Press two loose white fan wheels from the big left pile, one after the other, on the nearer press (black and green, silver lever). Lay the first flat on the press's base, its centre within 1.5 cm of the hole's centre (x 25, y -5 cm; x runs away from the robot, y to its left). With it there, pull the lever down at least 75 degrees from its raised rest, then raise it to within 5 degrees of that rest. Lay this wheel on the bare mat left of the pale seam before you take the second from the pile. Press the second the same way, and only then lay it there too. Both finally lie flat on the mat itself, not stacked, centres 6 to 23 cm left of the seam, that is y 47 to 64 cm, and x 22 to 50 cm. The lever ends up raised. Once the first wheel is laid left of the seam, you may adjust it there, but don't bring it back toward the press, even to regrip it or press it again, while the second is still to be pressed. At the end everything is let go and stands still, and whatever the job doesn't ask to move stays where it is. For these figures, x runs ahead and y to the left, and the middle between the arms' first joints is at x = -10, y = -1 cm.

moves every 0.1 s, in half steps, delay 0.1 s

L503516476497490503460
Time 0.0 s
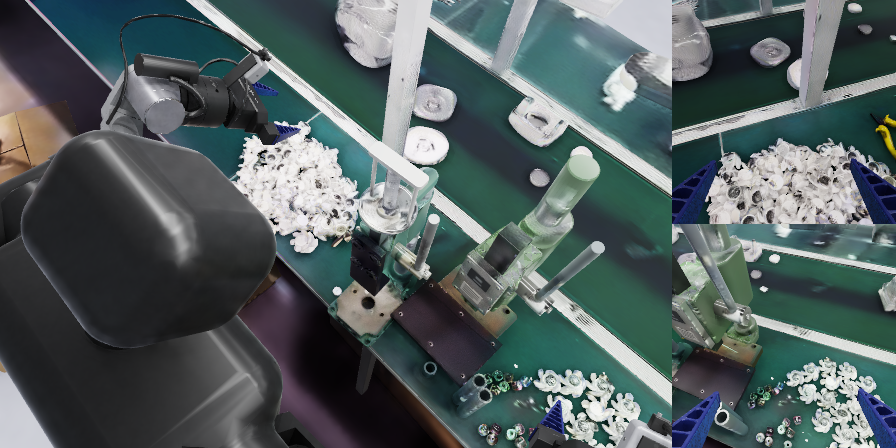C562 R581678276537555575590500456103e504650187 L474707427574554539546501411103e384699357

L507530450493480505460
L513534434492480503471
L510532437493480505490
L511534435492480506500
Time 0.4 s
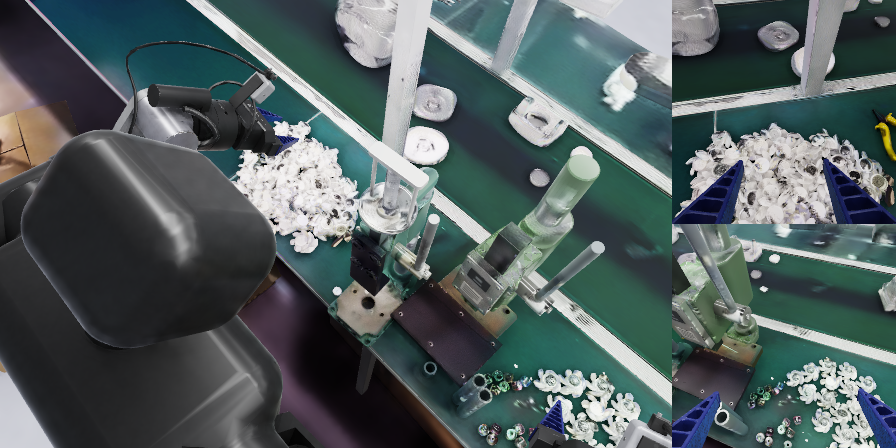C562 R581678276537555575590500456103e504650187 L474714417564559548560499420061e387703349

L511532438493480505500e507510461
L513532437493480505500e501506469
L510536434492480506500
L513534434492482503500
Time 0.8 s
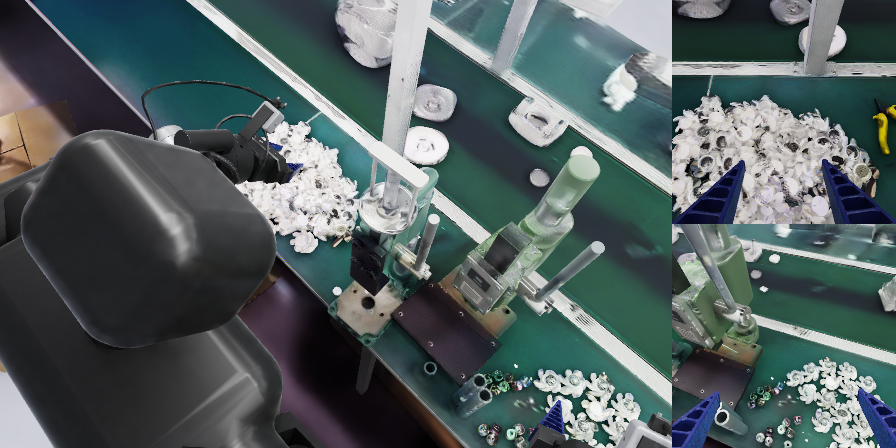C562 R581678276537555575590500456103e504650187 L476722405553564556573499432060e391706340

L511536435492480503500e515506471
L510538434492478506500e514504483
L511536438493482508500
L513536437490480505500
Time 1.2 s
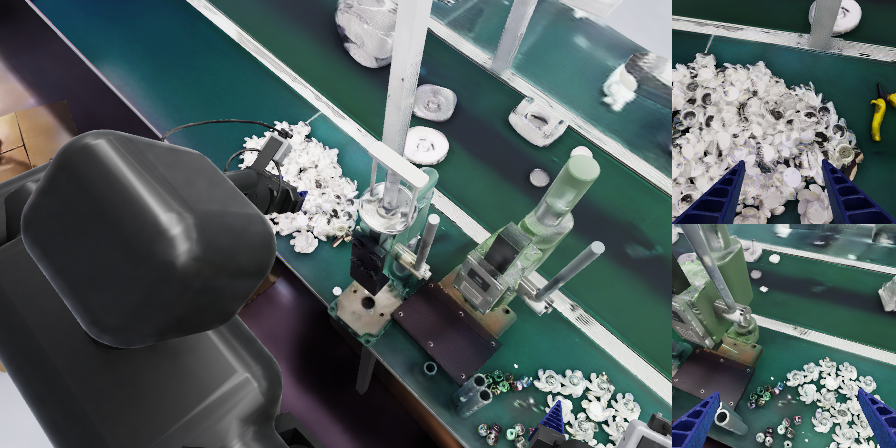C562 R581678276537555575590500456103e504650187 L477728393541569560584498445060e396707332

L510540437490478505500e529504482
L510538437492480506500e523502501
L506538447506484502500
L505540451514486496500
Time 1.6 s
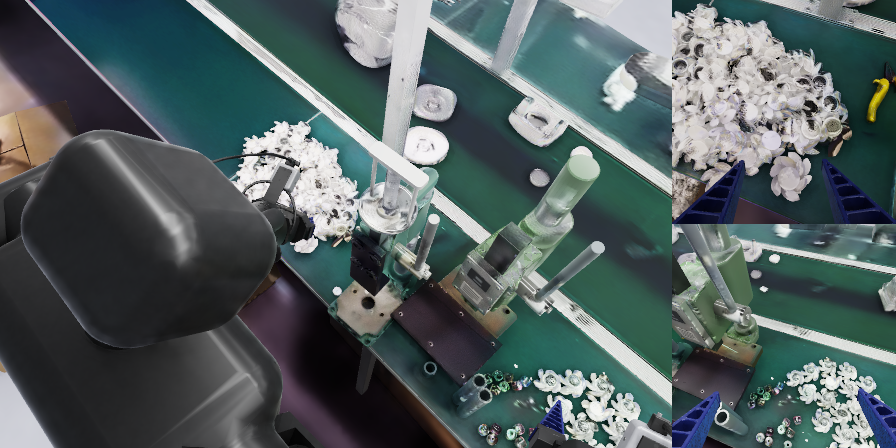C562 R581678276537555575590500456103e504650187 L478735382529570565592498461060e400708329

L500540457511492499500e483498504
L500534473520496496500e475498529
L498526487531498492500
L498524485520502496500
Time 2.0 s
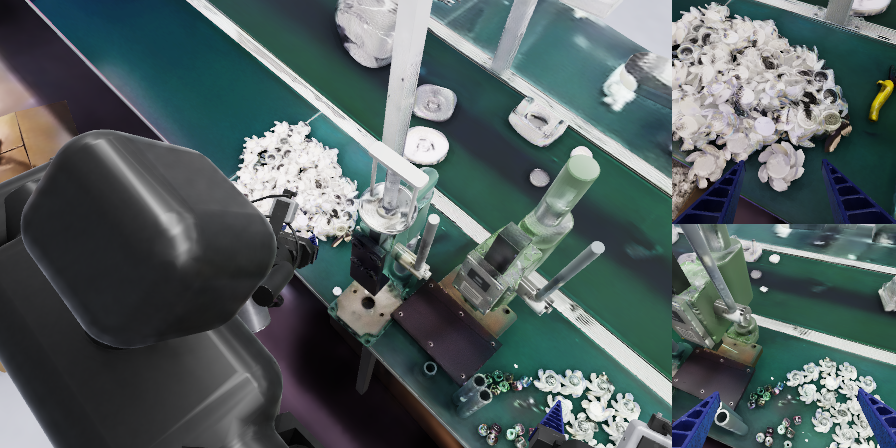C562 R581678276537555575590500456103e504650187 L478742376528558577594499466060e396708329

Re500500500 L497514492e495500530
L497510497512500495500e497500537
Re500500500 L500504500512500495500e499500528
L498514493513502498500
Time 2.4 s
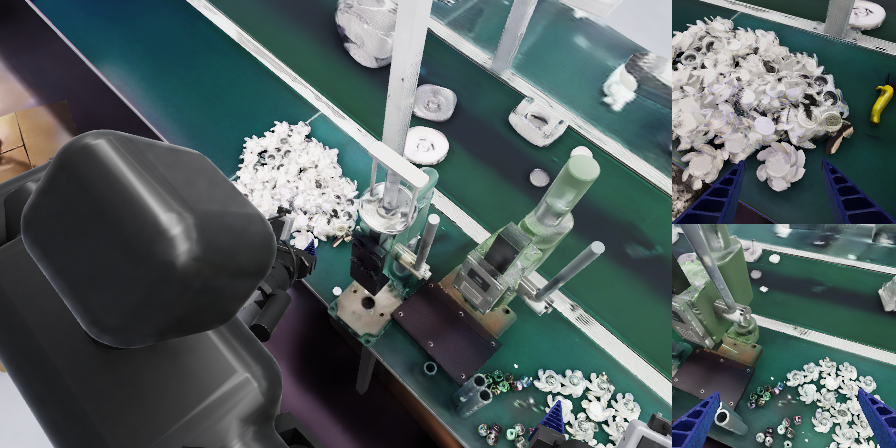C562 R581678276537555575590500456103e504650187 L478745375530552580594499466060e394707333

Re500500500 L500504500511500496500e503500518
L498512496511502499500
L500504500510500498500
L497512497511502499500
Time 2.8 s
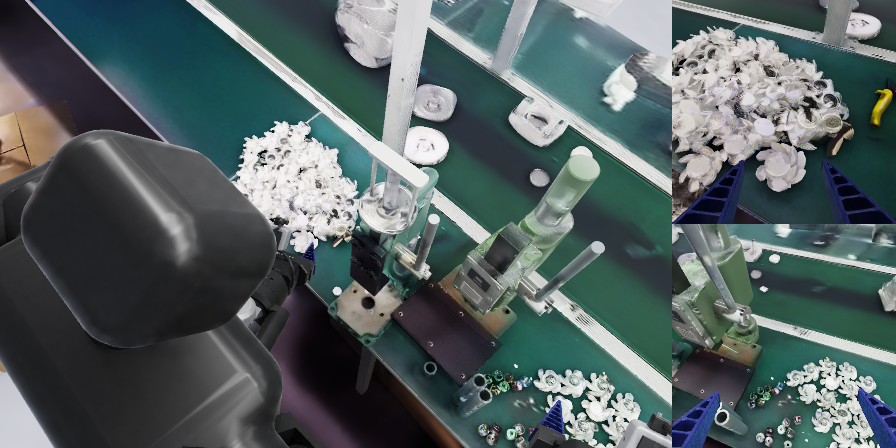C562 R581678276537555575590500456103e504650187 L477746375531544584594500466060e395707335

Re500500500 L498506499508502497500e502500513
L498510496510502498500
Re500500500 L499502502507500498500e508500512
L497508497508500499500
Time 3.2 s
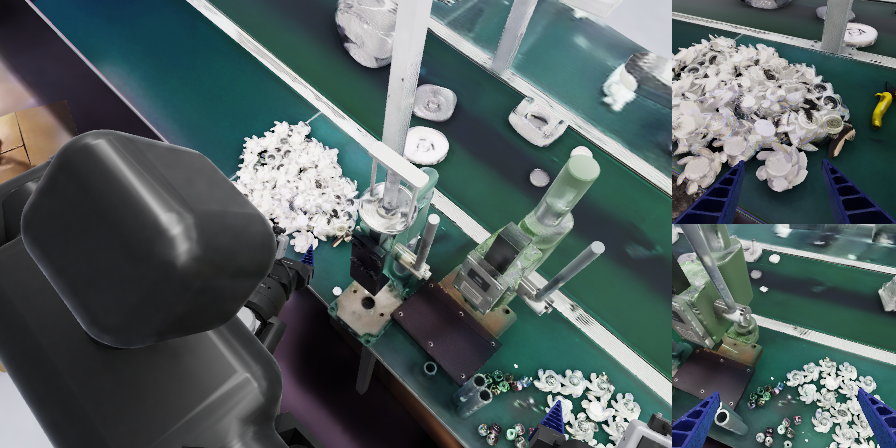C562 R581678276537555575590500456103e504650187 L477747374532538587594500465060e395707336

L500506500515500495500
Re500500500 L497510497510500498500e509500502
L498506499
hold
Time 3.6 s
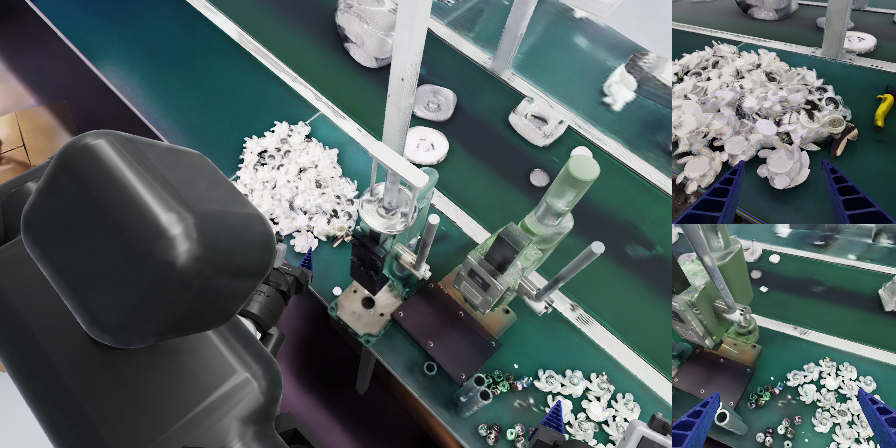C562 R581678276537555575590500456103e504650187 L477748374533532589594500465060e397707337

hold
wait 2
L499522510504500498500
L500542518507500498500
L499530513
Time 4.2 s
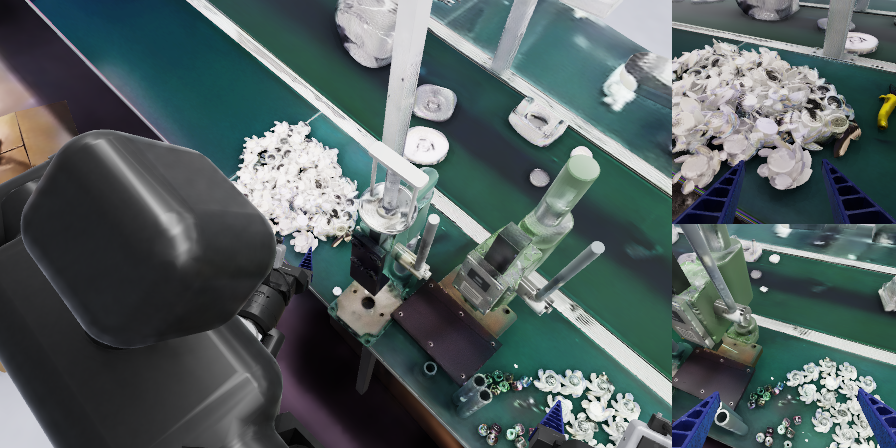C562 R581678276537555575590500456103e504650187 L476753376533529590594500466060e398708337

L504524511
L508526512503500497500
L505520510
L508510512
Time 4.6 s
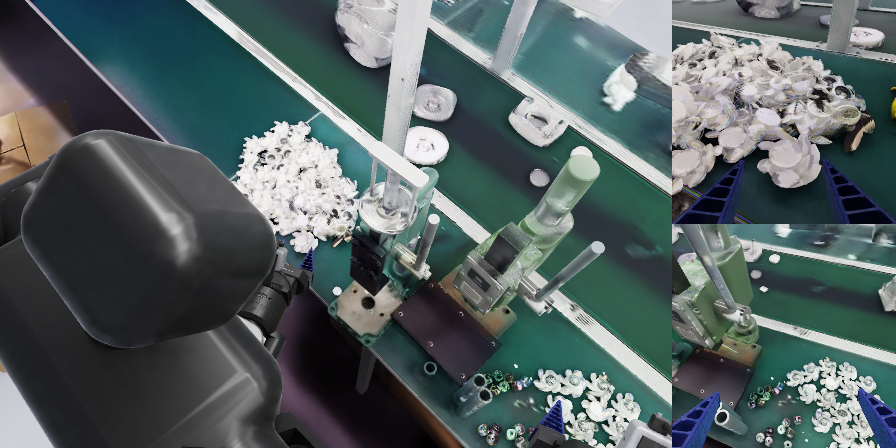C562 R581678276537555575590500456103e504650187 L477758378533528590594500466060e400708338

L511506518
L510504516
L507504514
L505504512
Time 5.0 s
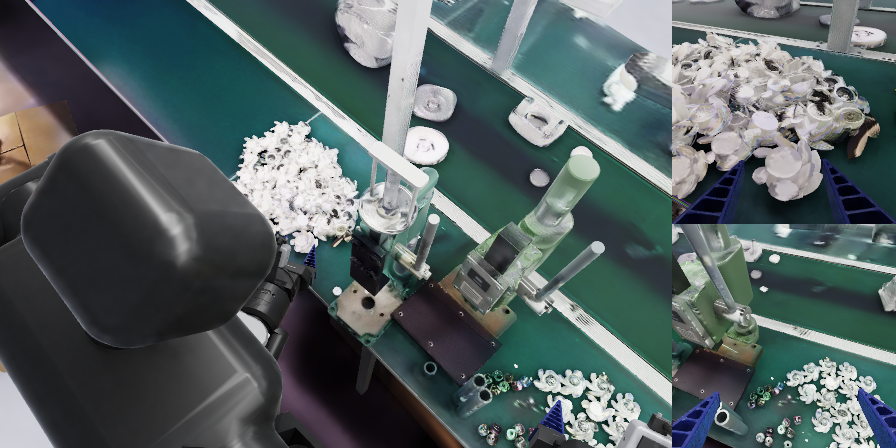C562 R581678276537555575590500456103e504650187 L478759381533527590594500466060e401708339

L504504514
L505504512e508498518
L505502512e510498519
L505498507
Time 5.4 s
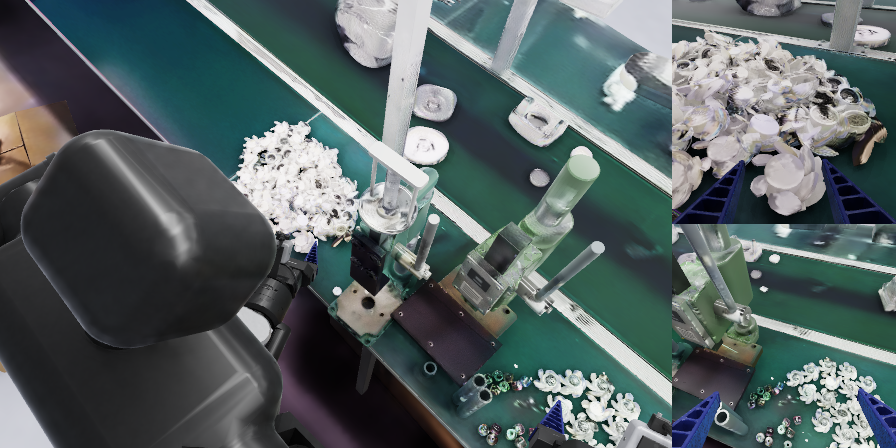C562 R581678276537555575590500456103e504650187 L479760383533528590594500466060e402708341

hold
hold
hold
L500500500500500500495
L500500500500500500495
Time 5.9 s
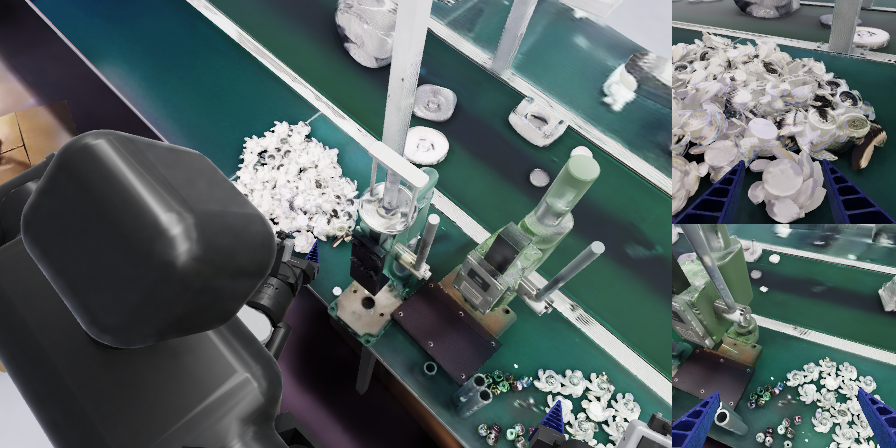C562 R581678276537555575590500456103e504650187 L479760384533527590594500466058e403708342

L500500500500500500494
L500500500500500500494
L500500500500500500494
L500500500500500500494
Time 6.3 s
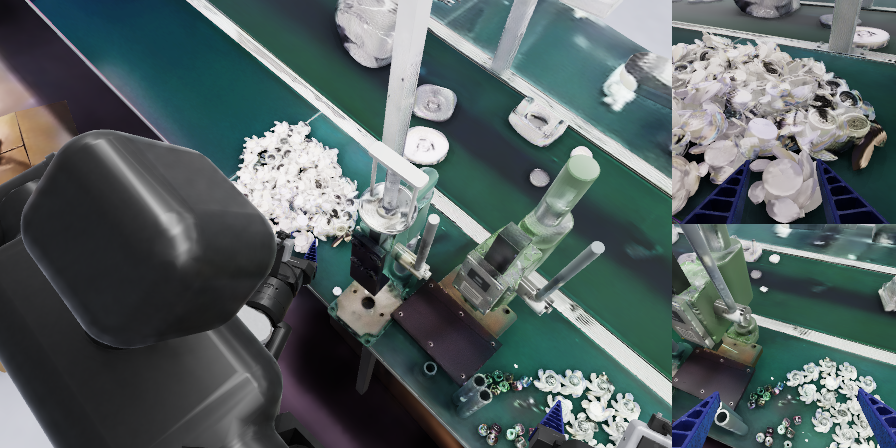C562 R581678276537555575590500456103e504650187 L479760384533527590594500466050e403708342

L500500500500500500494
L500500500500500500494
L500500500500500500494
L500500500500500500494
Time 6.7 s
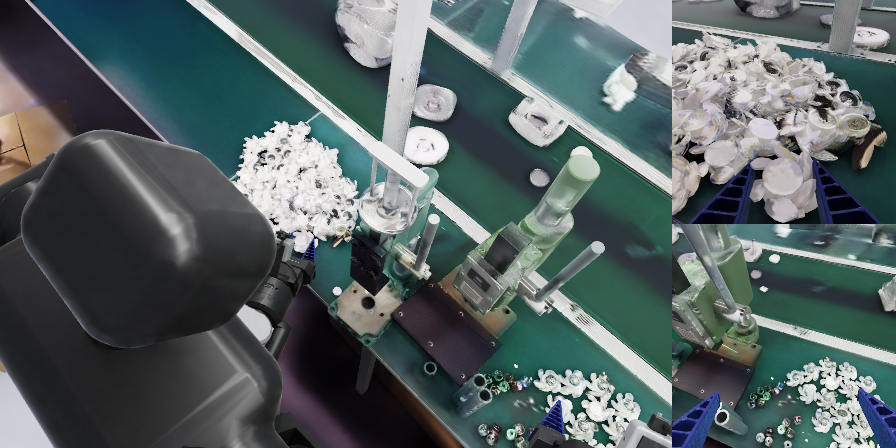C562 R581678276537555575590500456103e504650187 L479760384533527590594500466043e403708342

L500500500500500500494
L500500500500500500495
L500500500500500500495
L497470492500500500507
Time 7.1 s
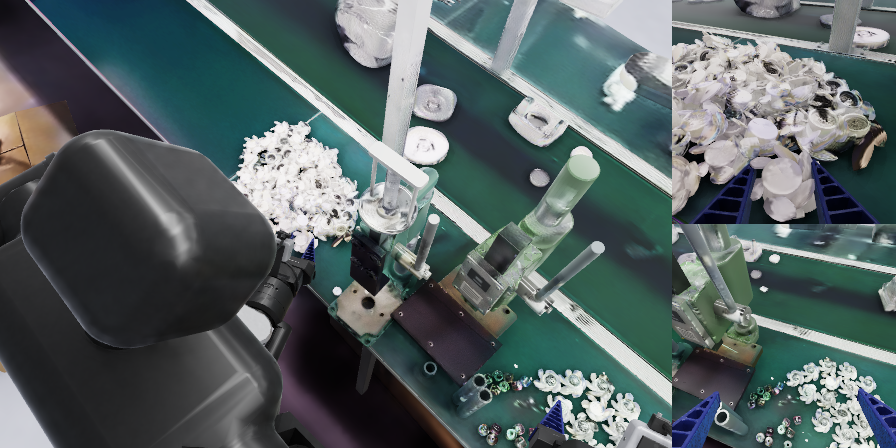C562 R581678276537555575590500456103e504650187 L479760384533527590594500466043e402707342

L495440482
L499458483
L501488493
hold
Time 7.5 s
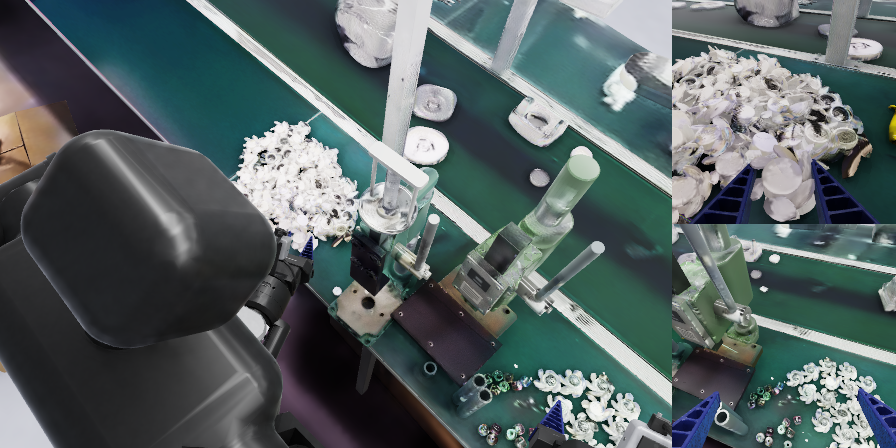C562 R581678276537555575590500456103e504650187 L479752382533527590594500466043e399707343

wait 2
L511498488500516500500
L521496479500530500500
L525496474500536500500
L528496471500536500500
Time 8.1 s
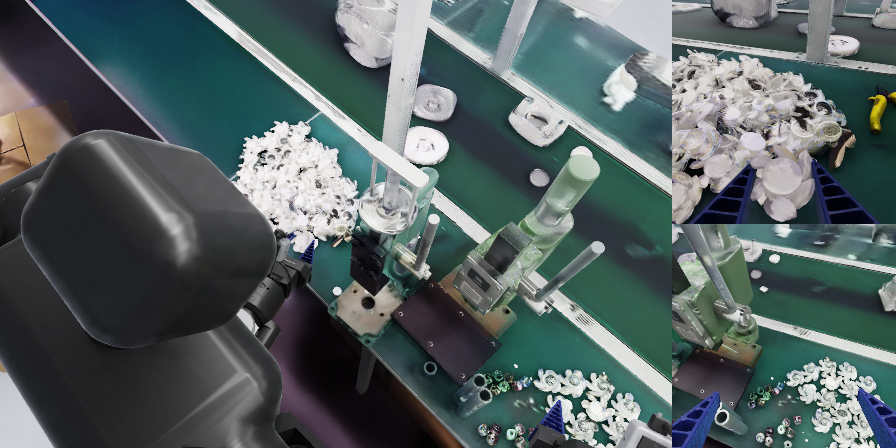C562 R581678276537555575590500456103e504650187 L482752378548527583587500450043e395705348

L528496471500536500500
L531494471498536499500
L531494471500536500500
L529494470500536500500
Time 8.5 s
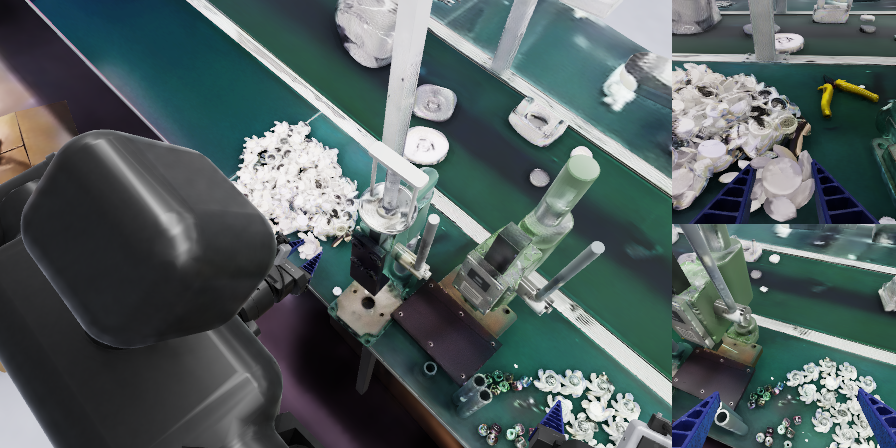C562 R581678276537555575590500456103e504650187 L487751372568528568570501429043e390702356

L529496470498536499500
L530496468498536499500
L533496465501536498500
L534496464501536498500
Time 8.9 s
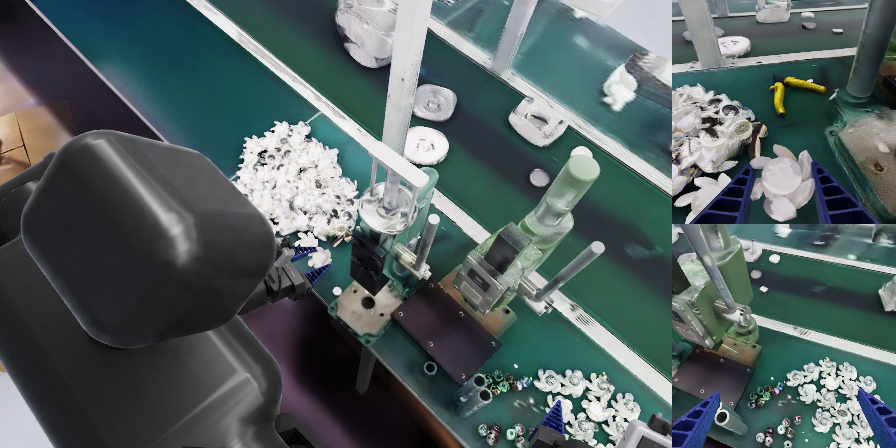C562 R581678276537555575590500456103e504650187 L493751365584528548549500413043e389697365

L536500459500536500500
L538500459500534500500
L542502452500534500500
L545506449500534500500
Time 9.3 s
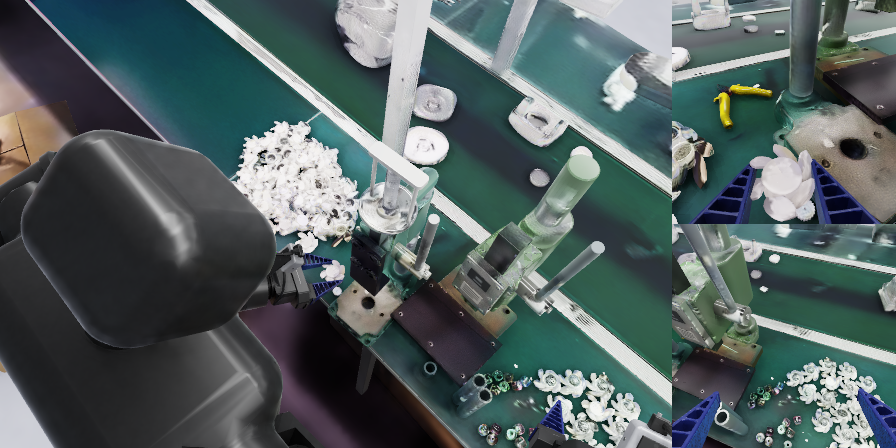C562 R581678276537555575590500456103e504650187 L501751356593528525526500403043e391694371

L530504468500522500500
L531506471500516500500e517506499
L536510462500518500500e521508494
L537508466498518499500
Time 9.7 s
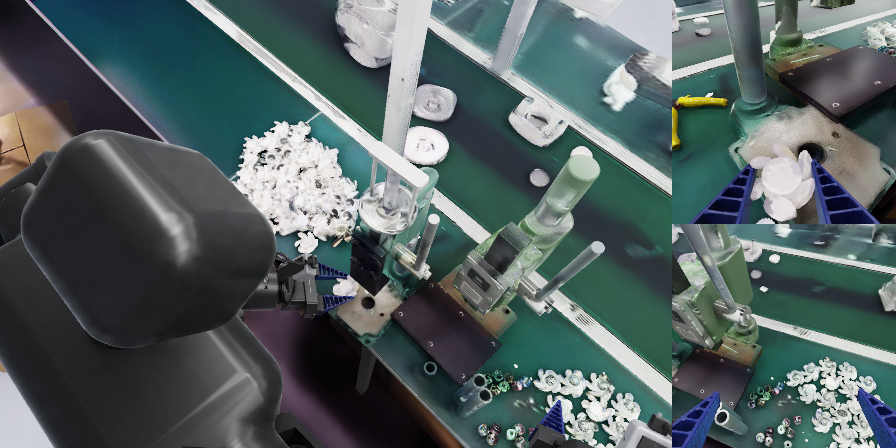C562 R581678276537555575590500456103e504650187 L508753348596528510510500400043e396693373

L528506480498512499500
L523508489500506500500
L524512491
L521510494500504500500
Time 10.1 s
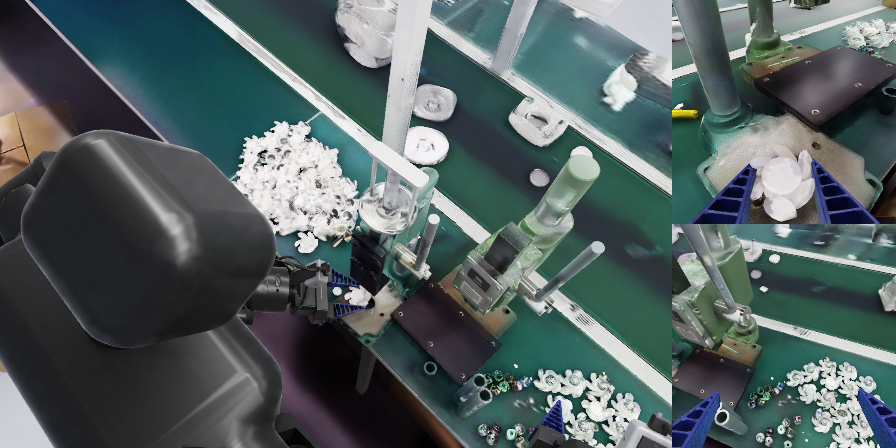C562 R581678276537555575590500456103e504650187 L513754345596528504504500400043e400694373

L517508496
L515506498
L515506495
L514506496
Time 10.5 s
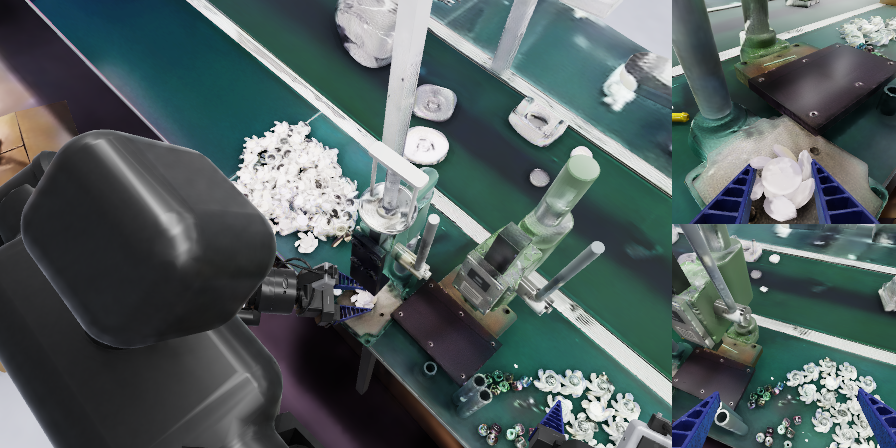C562 R581678276537555575590500456103e504650187 L516756345596528503503500400043e403695372

L513506498
L513504498
L508500499
L504500498
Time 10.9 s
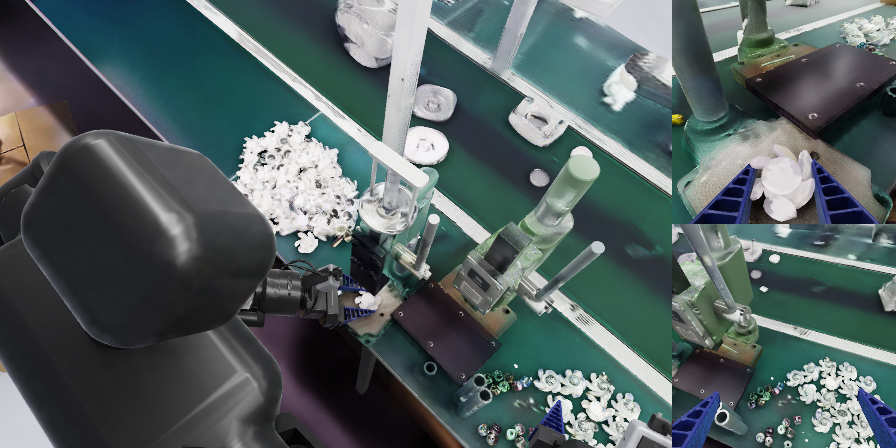C562 R581678276537555575590500456103e504650187 L517757344596528503503500400043e405696371

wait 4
R499500502502500501500e502502501
R495504509505502507500e503504503
R490508518510504516500e507508504
R483508528515504526500e512514508
R478510534519506533500e518516510
